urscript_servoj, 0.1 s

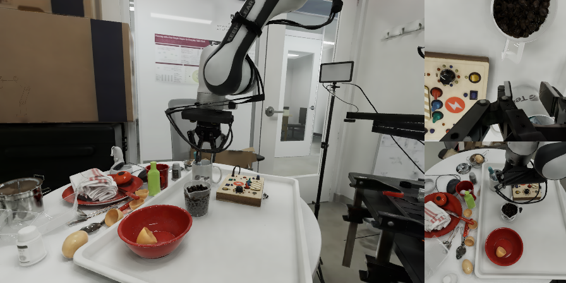R joints -4 36 -6 -112 2 154 68, 630 -105 148, 9 -4 -100, 97 22 8, 34. Camera 350 484 336, 39 -90 -19, -91 -41 2
servoj([-0.0628, 0.6343, -0.1019, -1.9523, 0.0287, 2.6831, 1.1944])
rq_move(150)

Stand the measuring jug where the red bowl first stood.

servoj([-0.0409, 0.6566, -0.1067, -1.8831, 0.0769, 2.5358, 1.3360])
rq_move(149)
